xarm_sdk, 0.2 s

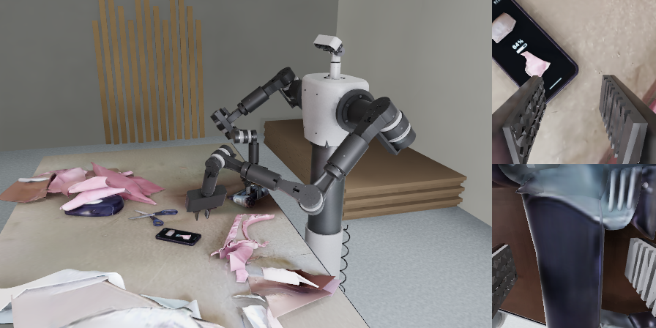R 313 -137 40, 0 1 -100, 44 -90 0, 65. L 634 146 115, 5 -46 -88, -99 -11 0, 35. Camera 985 1618 874, -32 -88 -34, -94 34 0
right.set_servo_cartesian([313.0, -137.4, 40.0, -179.8, -0.2, 26.4])
right.set_gripper_position(692)
left.set_servo_cartesian([634.0, 146.3, 114.5, -179.8, -27.9, -83.7])
left.set_gripper_position(367)

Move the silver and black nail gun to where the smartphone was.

right.set_servo_cartesian([312.8, -137.4, 35.5, -179.7, 0.0, 26.5])
right.set_gripper_position(685)
left.set_servo_cartesian([634.4, 147.2, 112.1, -180.1, -28.1, -83.8])
left.set_gripper_position(361)
